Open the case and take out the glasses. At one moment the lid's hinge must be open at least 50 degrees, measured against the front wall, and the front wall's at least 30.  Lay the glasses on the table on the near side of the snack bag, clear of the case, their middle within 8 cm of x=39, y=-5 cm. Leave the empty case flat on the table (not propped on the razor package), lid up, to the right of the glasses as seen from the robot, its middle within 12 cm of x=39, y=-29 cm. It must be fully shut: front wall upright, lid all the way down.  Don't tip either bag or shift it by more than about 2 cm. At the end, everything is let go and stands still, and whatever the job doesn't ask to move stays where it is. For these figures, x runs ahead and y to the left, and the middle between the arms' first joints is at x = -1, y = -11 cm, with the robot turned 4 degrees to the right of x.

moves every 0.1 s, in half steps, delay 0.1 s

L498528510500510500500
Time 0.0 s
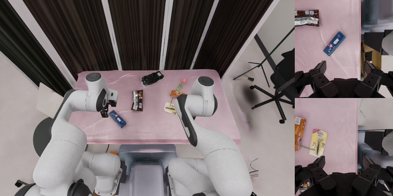C559 R566716349501600500494500400085e556633231 L439717356498600498493498400085e431632239

L496556521500520500500
L494574526500526500500
L493596529497532499500
L489604531497536499500
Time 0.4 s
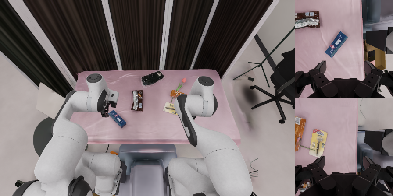C559 R566716349501600500494500400085e556633231 L439724359499600500484500401085e431631243

L491600530498536501500
L489600531498536501500
L491600532498538501500
L491594530498536501500
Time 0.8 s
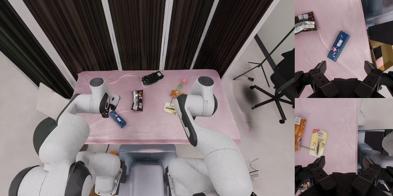C559 R566716349501600500494500400085e556633231 L438737364500600500468500405085e430627254

L491598532498536501500
L490602532496536502500
L491598530496534502500
L490602532496536502500
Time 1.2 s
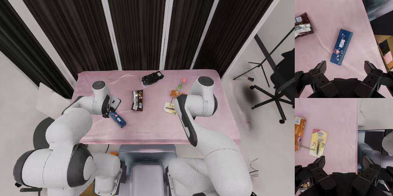C559 R566716349501600500494500400085e556633231 L437751368500600500452500412085e431625268

L490600532498536501500
L490594532498534501500
L492570527498526501500
L495560526498522501500
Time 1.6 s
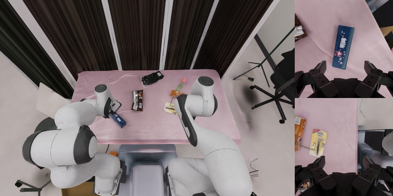C559 R566716349501600500494500400085e556633231 L436761371500600500441500419085e432624280

L497550525498520501500
L497546525498518501500
L498544520497516499500
L499540518499514498500
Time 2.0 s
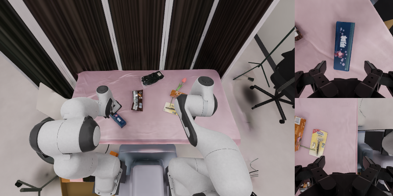C559 R566716349501600500494500400085e556633231 L435767374499600500435500424085e433625288

L498538516499512498500
L499534513499510498500
L499532513499510498500
L499530513499510498500
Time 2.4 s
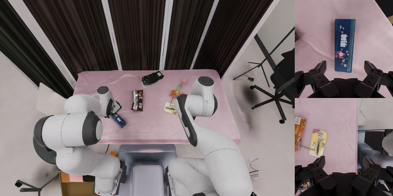C559 R566716349501600500494500400085e556633231 L435770375500600500431500427085e434626293

L498526512499508498500
L499522509
L499518509
L500514506
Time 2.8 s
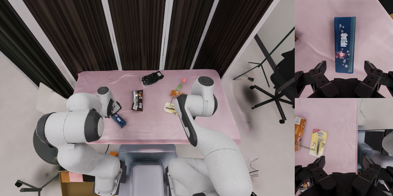C559 R566716349501600500494500400085e556633231 L435772376500600500430500429085e434626295

L500512506
L500510504
L500510504
L500510504
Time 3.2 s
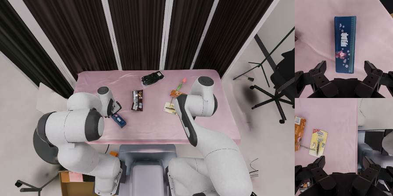C559 R566716349501600500494500400085e556633231 L435773376500600500429500429085e434627296

L499508503
L501504502
hold
hold
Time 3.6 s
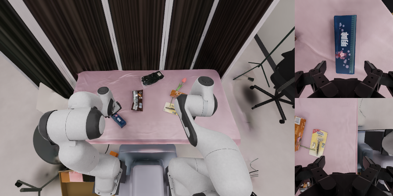C559 R566716349501600500494500400085e556633231 L435774376500600500429500430085e435627298

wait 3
L517514482
L528526469
L537534459
L532530463
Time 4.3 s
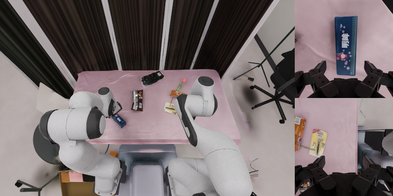C559 R566716349501600500494500400085e556633231 L437776375501600500428501431085e435627299

L523534471
L513534484
L508536488
L507536491
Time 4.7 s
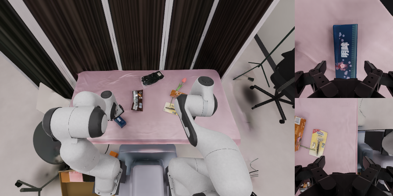C559 R566716349501600500494500400085e556633231 L439780372501600500428501431085e436628301

L507534491
L507528491
L506526493
L505524496
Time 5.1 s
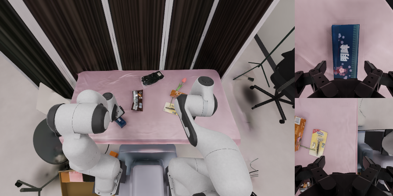C559 R566716349501600500494500400085e556633231 L440784372500600500429500430085e438630305

L505524496
L503518497500500500460
L504512498498500501460
L502506499500500500460
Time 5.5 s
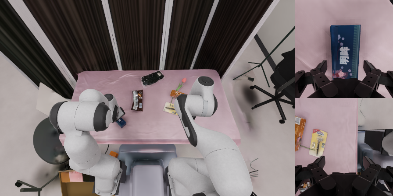C559 R566716349501600500494500400085e556633231 L440787371500600500429500430072e438631308

L503504501500500500460
L503502501500500500460
L503502501500500500460
L504502498500500500460
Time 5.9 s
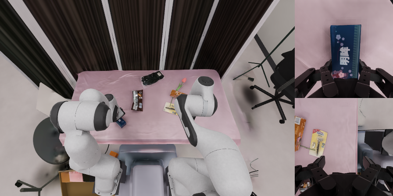C559 R566716349501600500494500400085e556633231 L440787371500600500429500430053e438631308

L503502501500500500460
L502502499500500500460
hold
hold
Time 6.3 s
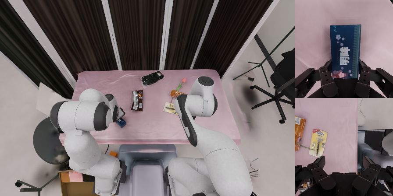C559 R566716349501600500494500400085e556633231 L440787371500600500429500430053e438631308

hold
hold
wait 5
L502456499
L502410499
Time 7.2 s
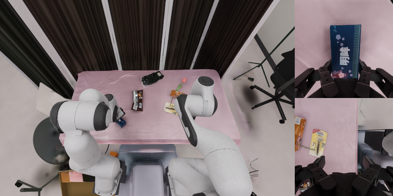C559 R566716349501600500494500400085e556633231 L440787371500600500429500430053e438630306

L530382494500506500490
L556362488500512500490
L581388477499516498490
L595424469499520498490
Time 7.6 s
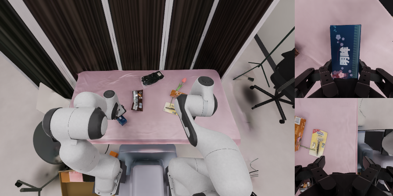C559 R566716349501600500494500400085e556633231 L446773373500600501425500434053e437627297

L599458461497522499490
L569482463496516500490
L566490462494514500490
L568490465494514500490
